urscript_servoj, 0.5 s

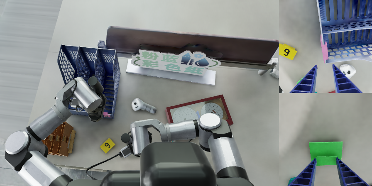R joints -67 -15 80 -96 -53 88 -112, 235 31 31, 0 0 -100, 87 49 0, 39. L joints -50 62 -43 -105 75 86 -37, 368 216 142, 3 -6 -100, 98 -21 4, 32. Camera 71 49 1255, 33 0 -94, -2 -100 0
servoj([-1.1617, -0.2552, 1.4031, -1.6733, -0.9222, 1.5367, -1.9625]) # right
rq_move(158) # right
servoj([-0.8773, 1.0839, -0.7528, -1.8240, 1.3048, 1.5039, -0.6379]) # left
rq_move(176) # left

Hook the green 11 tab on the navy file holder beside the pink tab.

servoj([-1.0960, -0.5185, 1.2075, -2.0660, -1.0714, 1.6202, -1.4529]) # right
rq_move(174) # right
servoj([-0.6288, 1.2690, -0.5851, -2.1475, 1.4253, 1.1665, -0.1828]) # left
rq_move(174) # left
